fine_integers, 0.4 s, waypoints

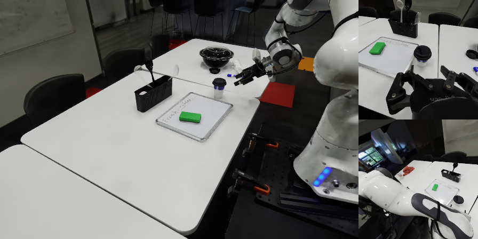R 400 -577 110, 81 15 -57, 18 -98 0, 87. Camera 182 573 663, 36 -73 -59, -90 -44 -1
39966,-57690,11033,-27012,-2446,-14116,8707

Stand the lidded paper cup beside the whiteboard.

done
